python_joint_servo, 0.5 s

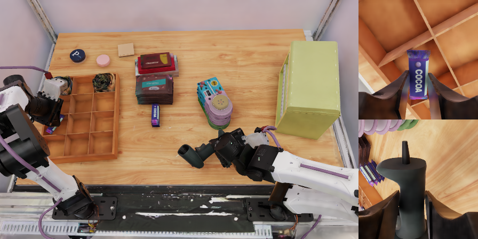R joints 58 56 26 -25 31 108, 186 -114 83, 70 16 -70, -58 -44 -68, 35. L joints 31 95 63 -43 20 55, 292 448 62, 37 -16 -91, -43 -90 -1, 25. Camera -187 -27 936, 48 3 -88, 1 -100 -3
right.servo_j([1.019, 0.974, 0.457, -0.434, 0.545, 1.876])
right.gripper.move(0.035)
left.servo_j([0.550, 1.661, 1.098, -0.755, 0.342, 0.955])
left.gripper.move(0.025)

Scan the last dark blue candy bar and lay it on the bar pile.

right.gripper.move(0.000)
left.servo_j([0.400, 1.478, 1.147, -1.005, 0.338, 0.713])
left.gripper.move(0.014)
